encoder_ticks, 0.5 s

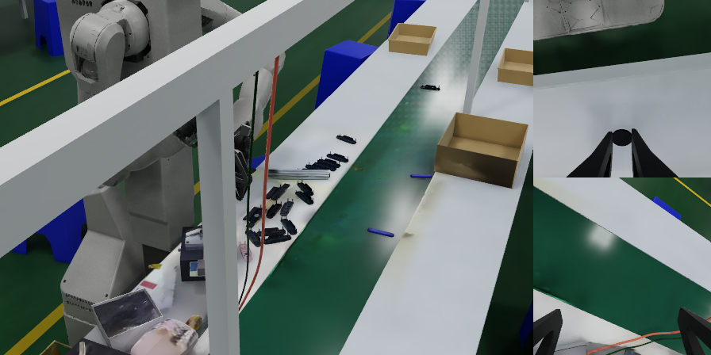R joints 14 8 -8 140 69 -46 67, 453 -244 318, 79 1 -61, 32 -86 40, 89. L joints 30 51 -89 -119 -64 -18 71, 239 115 12, 1 0 -100, 12 99 0, 15. Camera 1150 -1560 1169, -38 78 -49, 90 44 0
2204,2135,1959,3643,2837,1528,2814,89,2394,2627,1039,692,1317,1839,2853,15

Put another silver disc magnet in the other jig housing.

2204,2135,1959,3643,2837,1528,2814,89,2436,2680,1080,659,1389,1790,2861,11
